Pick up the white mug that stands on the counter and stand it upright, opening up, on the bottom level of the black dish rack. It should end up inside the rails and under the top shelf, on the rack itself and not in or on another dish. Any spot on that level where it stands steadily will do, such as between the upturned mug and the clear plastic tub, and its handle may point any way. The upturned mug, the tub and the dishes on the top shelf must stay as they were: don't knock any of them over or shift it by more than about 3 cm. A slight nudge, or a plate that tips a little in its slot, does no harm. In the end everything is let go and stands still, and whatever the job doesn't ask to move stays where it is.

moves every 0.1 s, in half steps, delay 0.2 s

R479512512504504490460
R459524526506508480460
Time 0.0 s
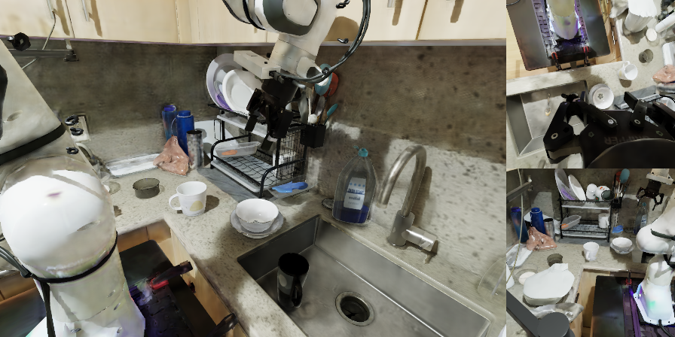C525 R509551394464593503458481589088e437464321

R420546547512514463460
R387558562518520449467
R365568565521524441478
R359572559523526435488
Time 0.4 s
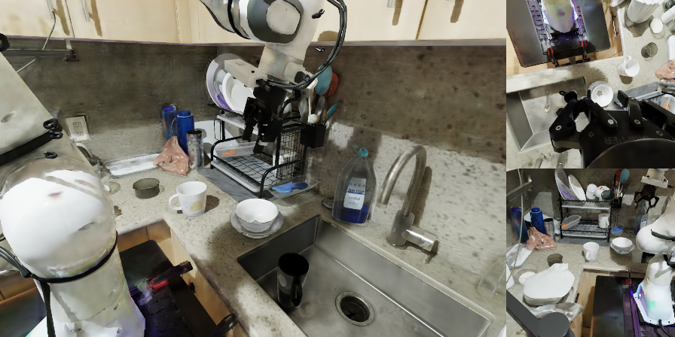C525 R503557401477597507458484589055e431466317

R365578551525528434500
R378582546525528434500
R389586547526528435500
R400588550525528437500
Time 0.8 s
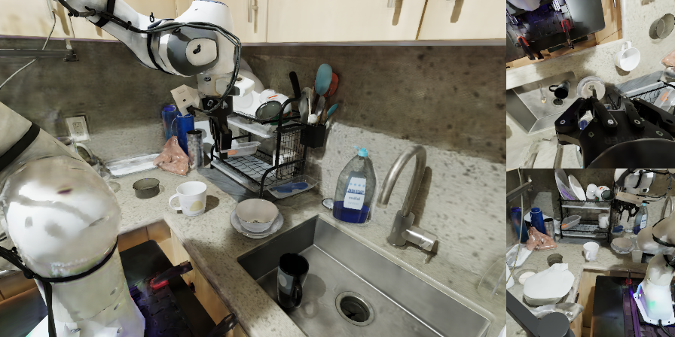C525 R481569414510598517463487592042e413471308

R406590555526528438500
R413592560525528437500
R421594565523528435500e335604586
R424600574524528432500e312650588
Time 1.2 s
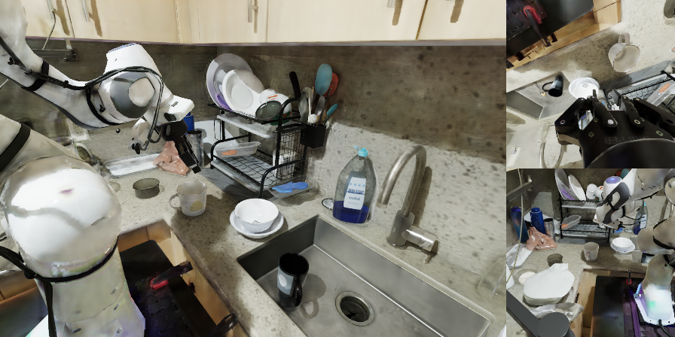C525 R463583423541588525471487595042e398479308

R428596575522526434500e315676580
R433594577521526435500e325698567
R451582564518522441500e355690552
R477562548512520449500
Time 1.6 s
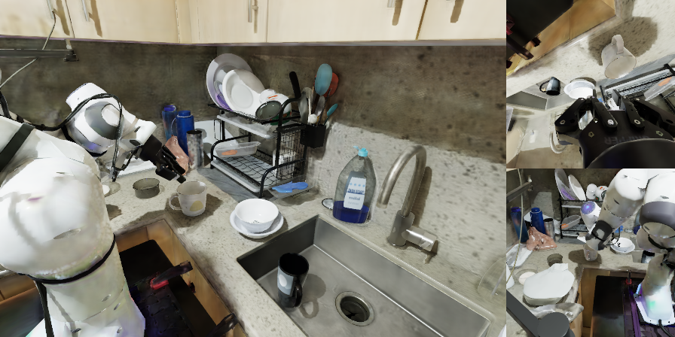C525 R450596432562574528477483596042e380492316

R504526533509514463500
R514500526506510477500
R514492517502506487500
R510494510500506494500
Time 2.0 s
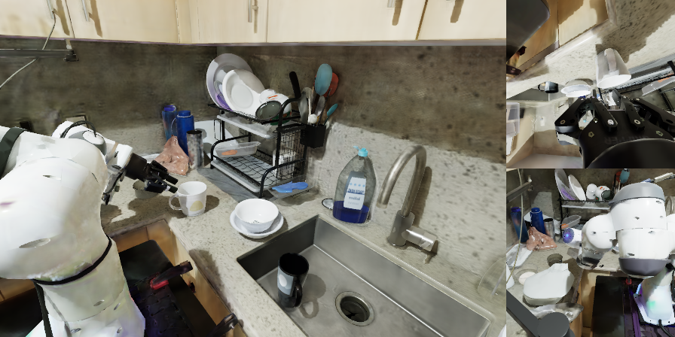C525 R446605436576559527479482596042e367509320

R508498506499506496500
R507498504499506496500
R506498506
R504498504
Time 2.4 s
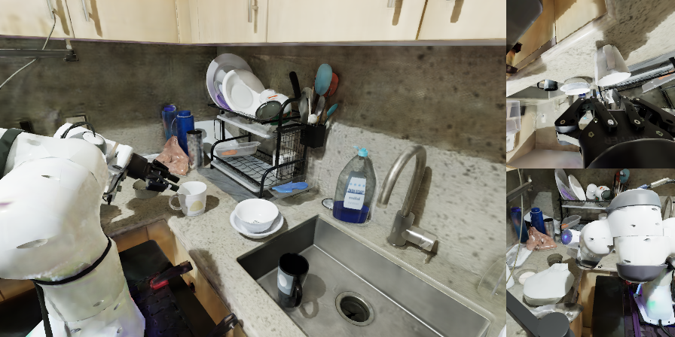C525 R447604437577558526480483597042e365512321

hold
hold
hold
hold
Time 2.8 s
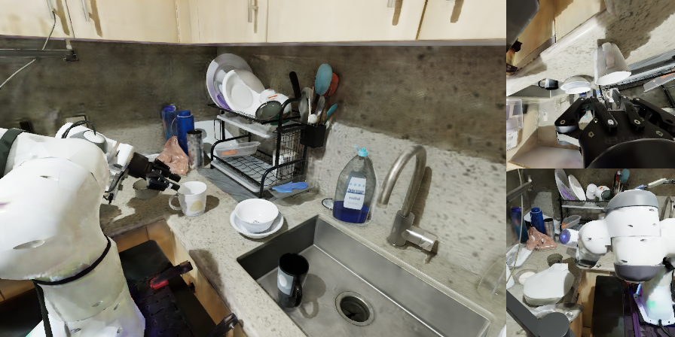C525 R447604438579557525482483597042e365513322

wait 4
R517516500
R537534500
R554552501
R564560508
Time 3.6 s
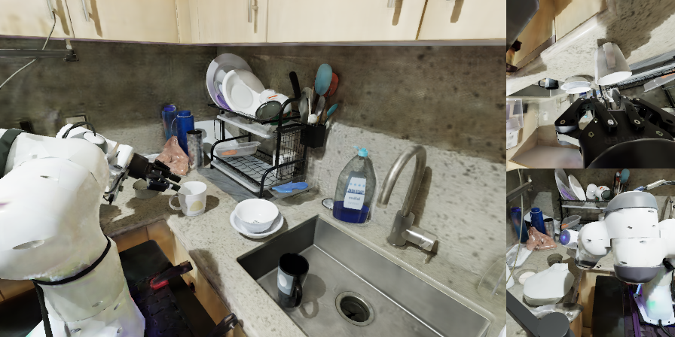C525 R448606437579556524482484597042e365514324

R556552509
R544540510
R525526509504496501500
R511516509506496503500
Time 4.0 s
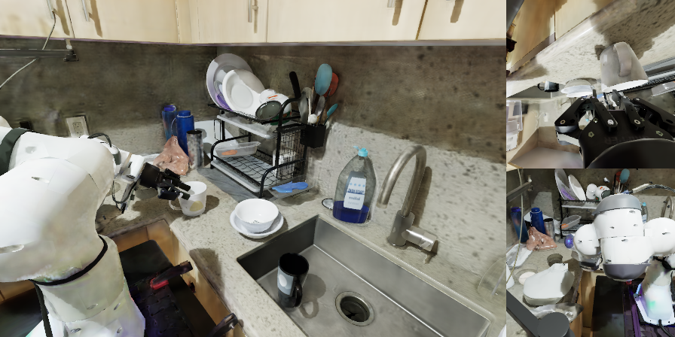C525 R457614437580556523483485597042e364516332

R501508510506496503500
R498504510506496503500
R498502510504496504500
R498500510504496504500
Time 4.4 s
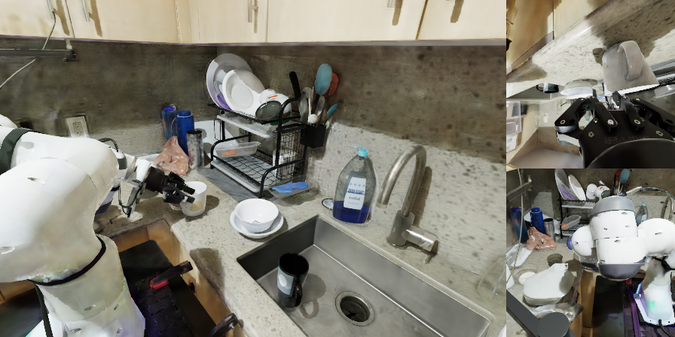C525 R459616437580556523483485597042e363518335

R498500510504496504500
R500500508504496504500
R500500506
hold
hold
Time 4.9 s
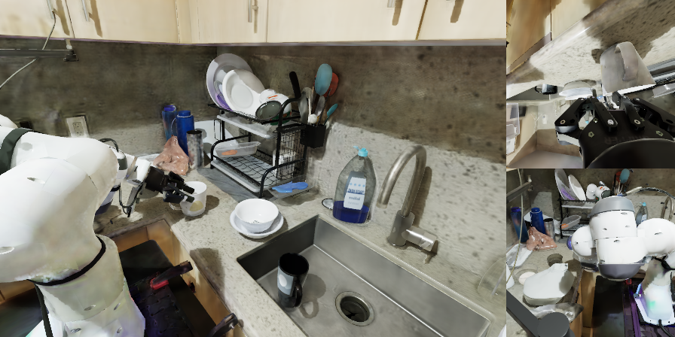C525 R458616439579556525482483597042e363518335

R503500497
hold
hold
hold
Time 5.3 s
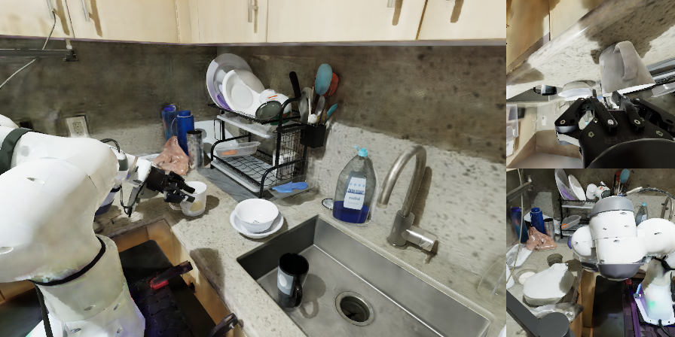C525 R459616438579557525481483597042e363518335

hold
hold
R499500499500500500460
R499500499500500500460
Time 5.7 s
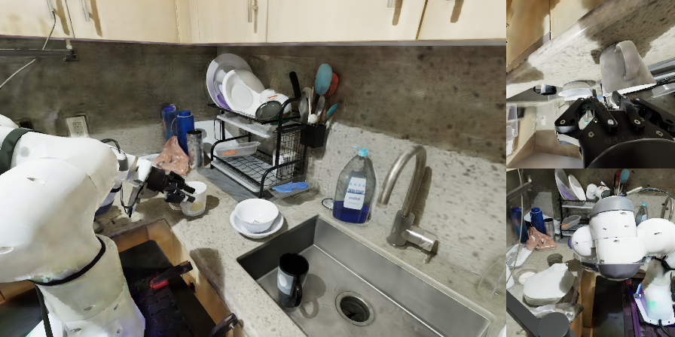C525 R459616438579557525481483597042e363518335

R499500499500500500461
R499500499500500500471
R499500499500500500481
R499500499500500500492
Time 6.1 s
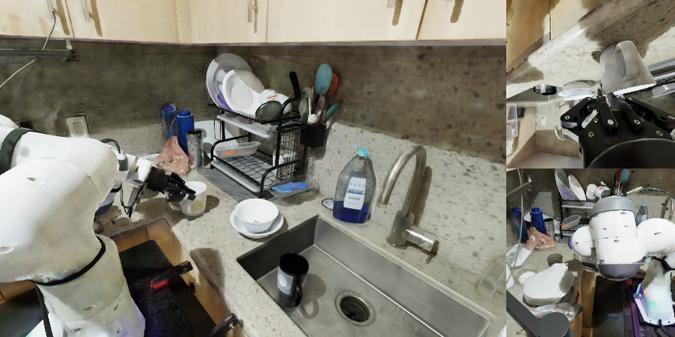C525 R459616438579557525481483597009e363518335

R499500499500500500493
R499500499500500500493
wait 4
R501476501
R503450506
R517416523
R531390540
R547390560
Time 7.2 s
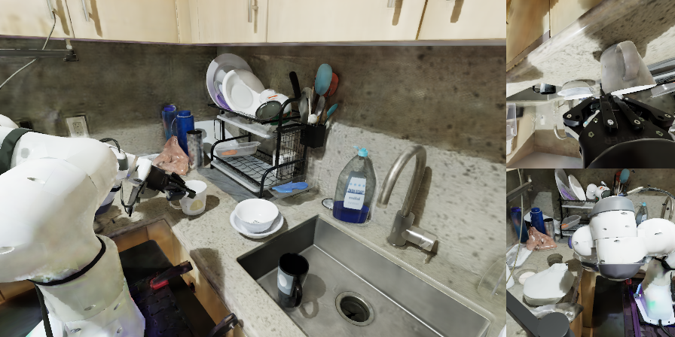C525 R459612440579556527480483596008e364517335

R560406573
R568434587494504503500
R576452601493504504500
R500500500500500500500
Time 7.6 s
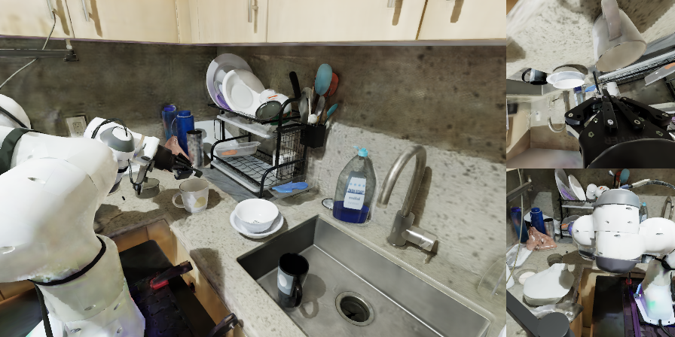C525 R466597449579554528479481596000e366514338

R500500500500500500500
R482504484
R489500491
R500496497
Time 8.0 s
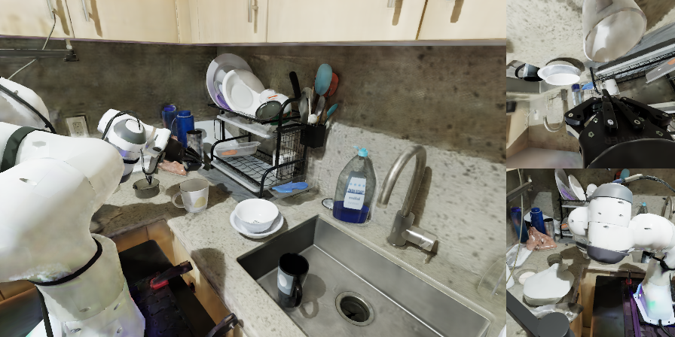C525 R469595453579555527479482596000e367513344

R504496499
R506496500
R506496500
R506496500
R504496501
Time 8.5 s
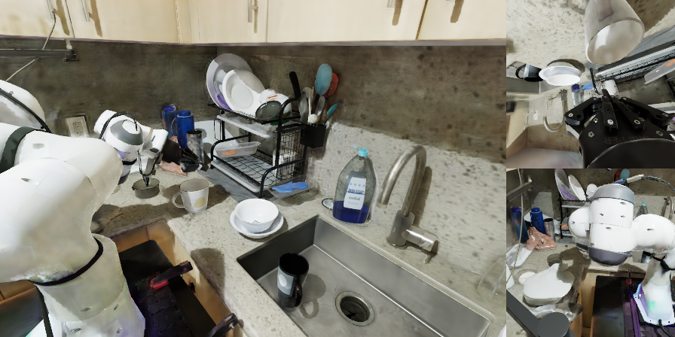C525 R469596452579555528479482596000e367513342

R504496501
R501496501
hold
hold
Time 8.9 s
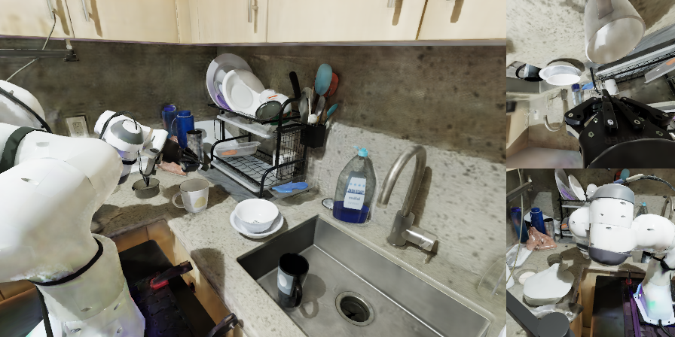C525 R469595452579554528479481596000e367513342

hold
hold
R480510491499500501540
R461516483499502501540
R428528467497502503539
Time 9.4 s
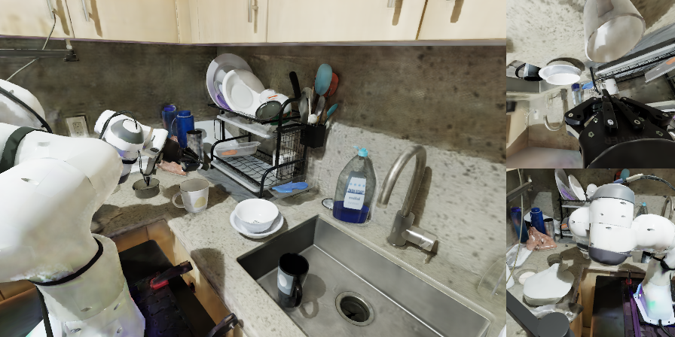C525 R469595452580554528479481596003e367513341

R399540451497502503530
R393542445497504503520
R400538444497504503510
R426530452
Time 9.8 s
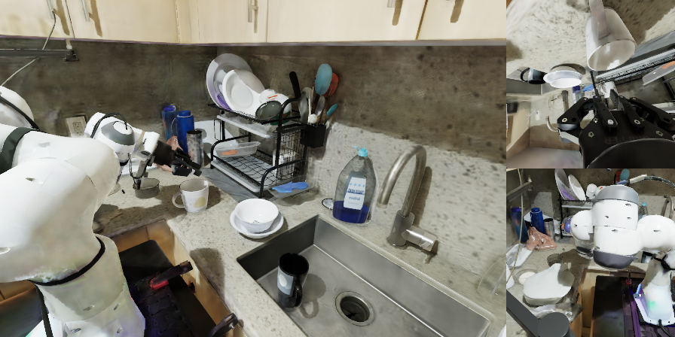C525 R458599449579555528479482596042e366513335

R448524461
R473518473497506503500
R489514480499506501500
R496510484
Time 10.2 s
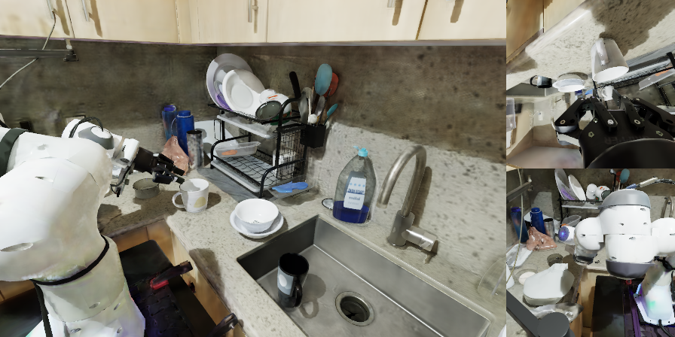C525 R448601444579555527479482596042e365513327

R495510486
R495510486
R495510486
R493508490
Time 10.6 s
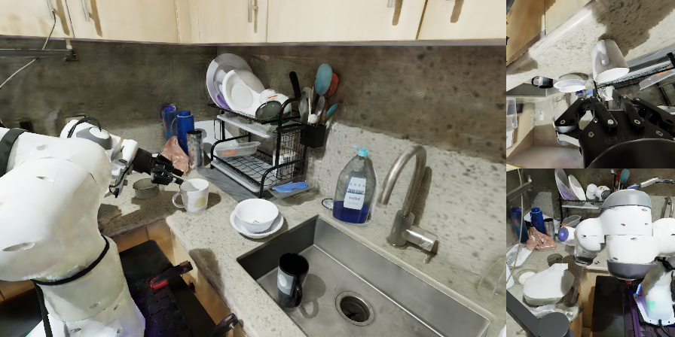C525 R448602444579556526480482596042e365513327

R494504494
R496500499
hold
R501496504
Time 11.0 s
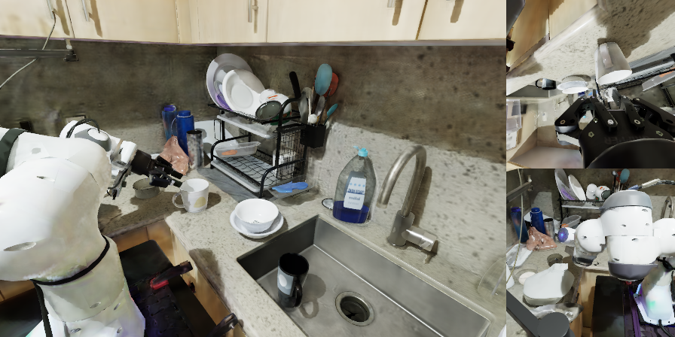C525 R448603442579557525482482597042e365513326

R503496503
R504496504
R503496503
R503496503
R501498504
R500498503
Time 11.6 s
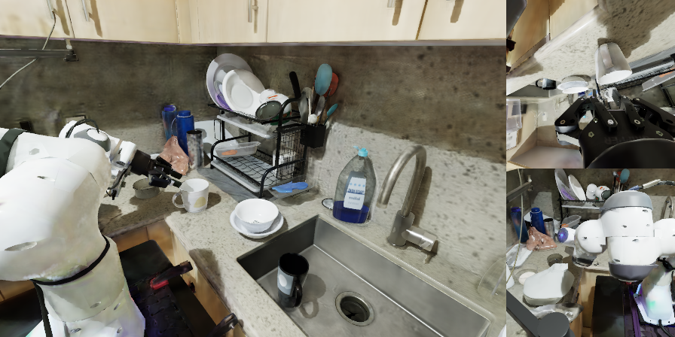C525 R448603442579556525482483597042e365514326

hold
hold
hold
hold
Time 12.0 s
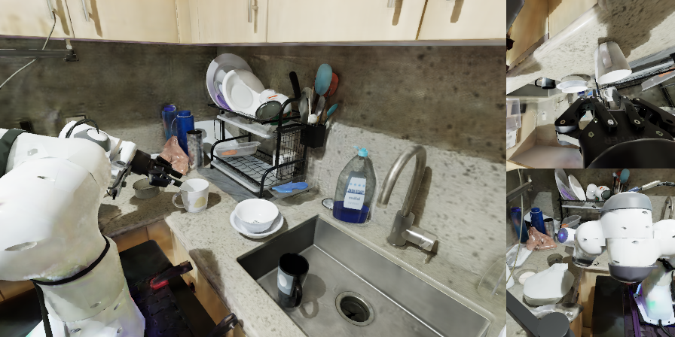C525 R448604442579556525482483597042e364515328

R520520503
R540540506
R558560511
R570570518
R561562519
R546550519
R525534517503496503500
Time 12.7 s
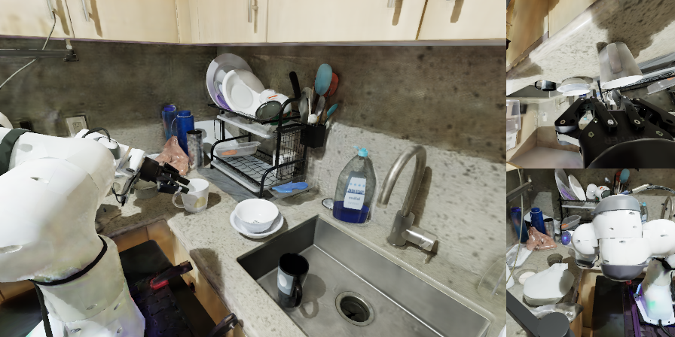C525 R456611442580556523483484597042e364518334

R510522516504496504500
R500514514504496504500
R496510513504496504500
R496508513504496504500
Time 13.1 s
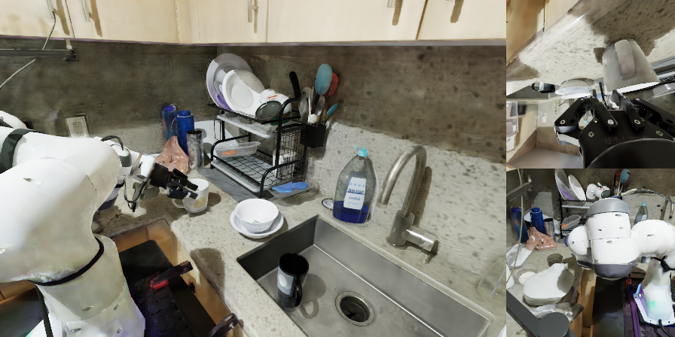C525 R460615443580556522483485597042e363520339

R497508511504496504500
R498508510504496504500
R500508508
R500506503
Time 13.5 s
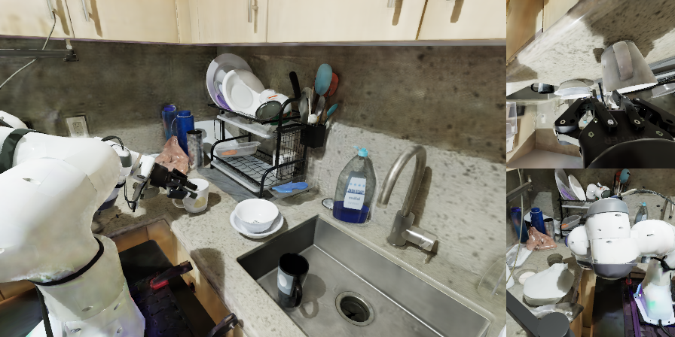C525 R460615444579556524482484597042e363520340

hold
hold
R497502497
R497500497
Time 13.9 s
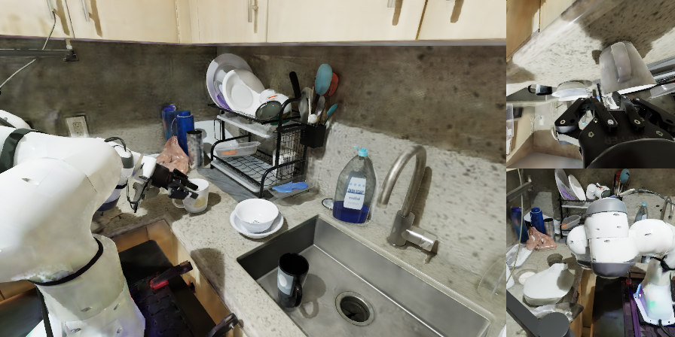C525 R460616445579556525481483597042e364520341

R499500496
hold
hold
hold
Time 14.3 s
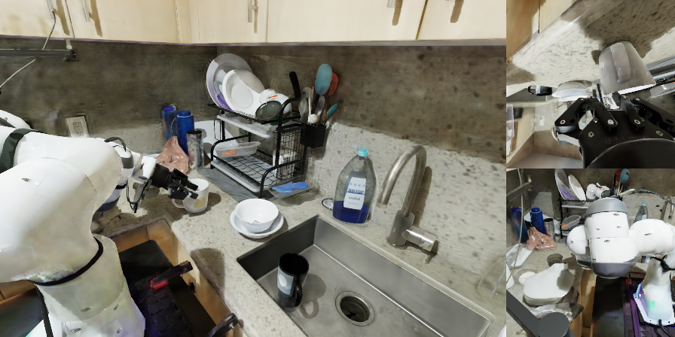C525 R460616445579556525482483597042e364520341

hold
hold
hold
hold
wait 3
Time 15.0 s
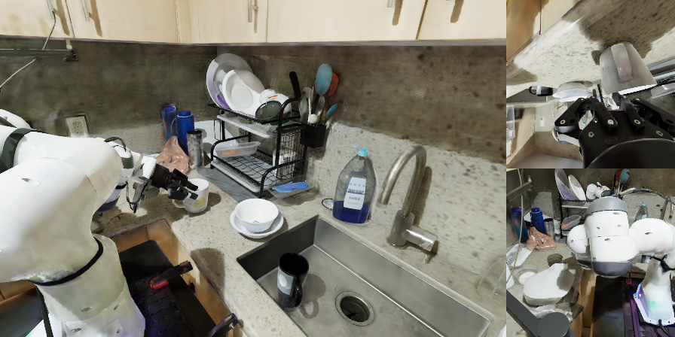C525 R460616444578557525482482597042e364520341

hold
R500500500500498497488
R499500499500498497488
R499500499500498497461
R499502499500500497470
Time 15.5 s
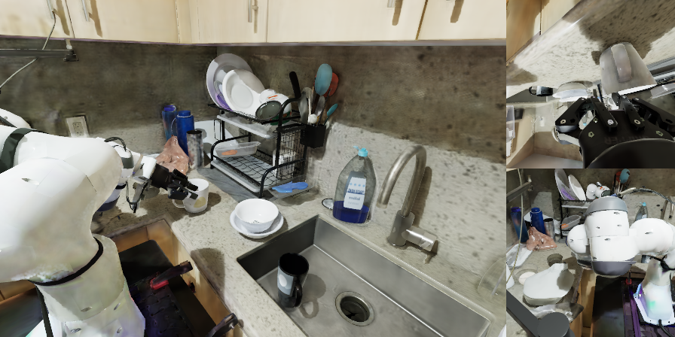C525 R460616444578557525482482597030e364519341

R500502497500500497471
R501502499500500497481
R501500499500500497491
R501500499500500497493
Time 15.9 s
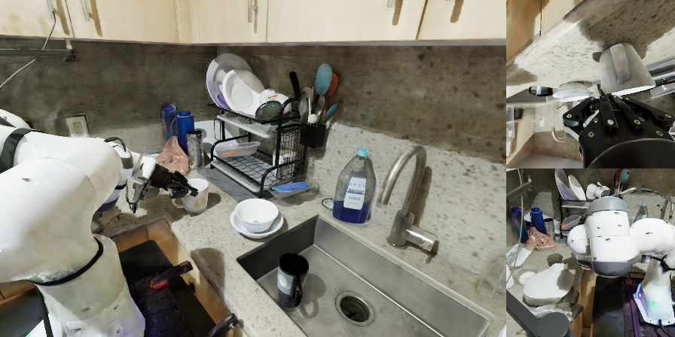C525 R459616444578557525482482597008e364520340

R501502499500500497493
R501502499500500497493
hold
hold
hold
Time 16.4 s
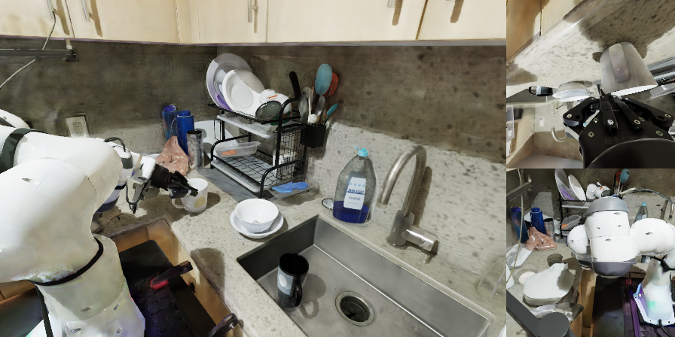C525 R459616444578557526481482597008e364520340

hold
R503486500
R503472500
R511442509
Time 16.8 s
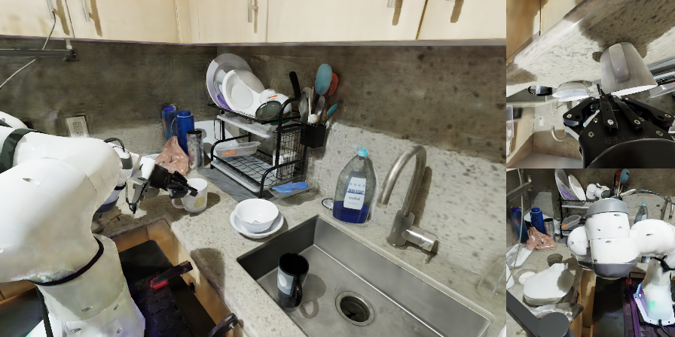C525 R459616444579556526481482597008e363520339

R517412517
R535388541
R547380560
R563396579497502506493
R572414594497502508493
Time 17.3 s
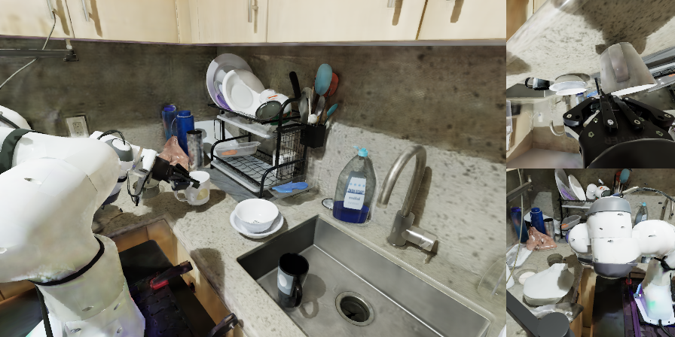C525 R463605448580553527480482596008e364518341

R583434611496502510493
R590446621497502508493
R586454620498500507493
R579460616500498506493
